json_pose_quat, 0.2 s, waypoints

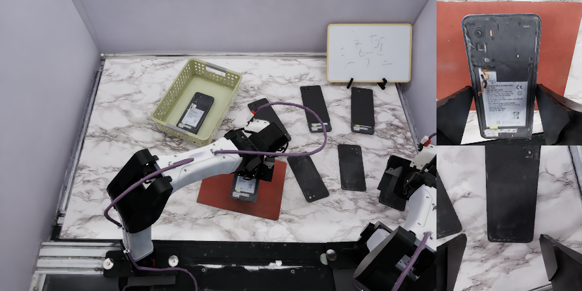R 167 -433 64, 51 -25 -82, -42 -91 1, 92. L 231 -3 89, 44 -11 -89, -24 -97 1, 75. Camera -155 76 940, 49 0 -87, -3 -100 -2
{"right": {"position": [0.167, -0.433, 0.064], "rotation": [0.069, 0.932, -0.205, 0.290], "gripper": 0.092}, "left": {"position": [0.231, -0.003, 0.089], "rotation": [0.030, 0.966, -0.116, 0.230], "gripper": 0.075}}

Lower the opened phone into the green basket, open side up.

{"right": {"position": [0.190, -0.401, 0.075], "rotation": [0.047, 0.939, -0.154, 0.305]}, "left": {"position": [0.257, 0.004, 0.140], "rotation": [0.031, 0.966, -0.127, 0.224], "gripper": 0.061}}
